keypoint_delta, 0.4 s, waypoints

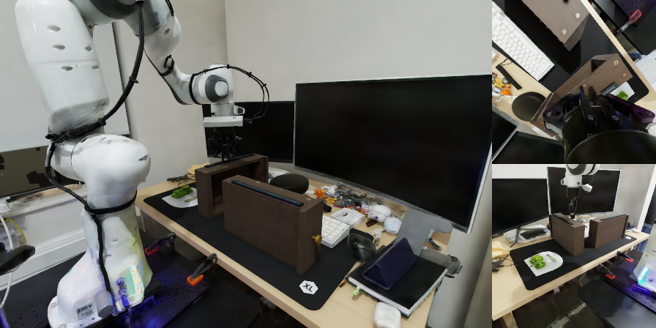R -87 267 936, 0 100 0, -100 0 2, 20. Camera 488, -1 29 96, 100 3 0

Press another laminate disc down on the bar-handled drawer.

R499489497497500500506501500
